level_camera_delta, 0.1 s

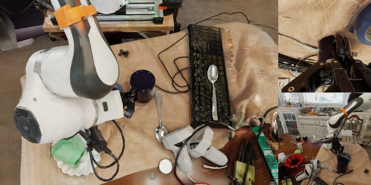R -29 569 273, 47 72 51, -74 0 67, 16. Camera 641, 1 89 45, 100 -1 0

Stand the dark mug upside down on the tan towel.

R499499502500500500533
